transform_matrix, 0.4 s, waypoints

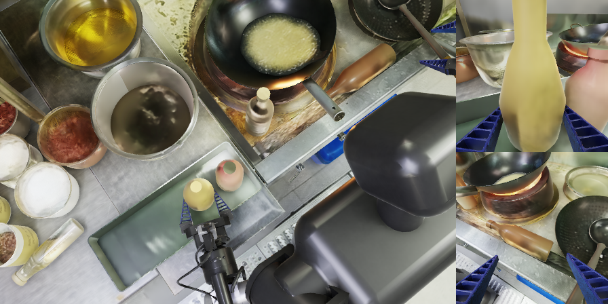R 239 -514 188, 72 40 -57, 48 -88 -1, 103. L 293 224 81, 94 -34 -6, -34 -94 0, 77. Camera 109 263 1165, 21 -16 -97, -59 -81 0
right matrix: 0.504 0.482 0.717 0.239 0.266 -0.876 0.402 -0.514 0.822 -0.012 -0.569 0.188; gripper: 0.103
left matrix: 0.054 -0.337 0.940 0.293 -0.022 -0.942 -0.336 0.224 0.998 -0.002 -0.058 0.081; gripper: 0.077

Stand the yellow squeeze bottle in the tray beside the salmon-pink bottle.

left matrix: 0.051 -0.337 0.940 0.294 -0.021 -0.942 -0.336 0.223 0.998 -0.003 -0.055 0.081; gripper: 0.095
